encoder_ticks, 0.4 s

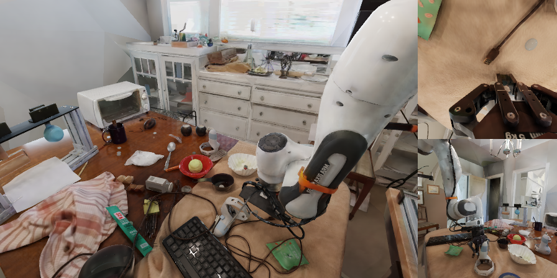R joints 39 44 -30 -136 11 166 106, 449 -34 25, -7 -32 -95, 98 -21 0, 18. Camera 386 519 616, 45 -73 -52, -85 -52 0
2496,2549,1702,506,2178,3940,3252,18

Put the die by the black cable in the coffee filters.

2556,2504,1658,506,2169,3882,3270,0
